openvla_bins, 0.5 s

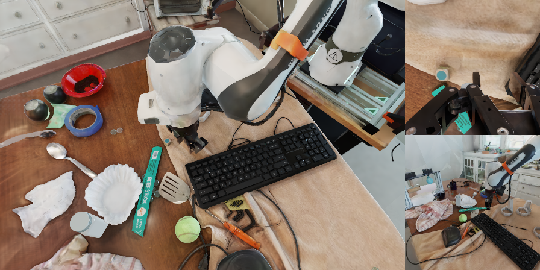R -46 26 618, -1 46 89, 74 60 -31, 40. Camera 638, 1 -47 -88

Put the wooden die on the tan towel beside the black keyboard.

104 117 141 127 127 127 116
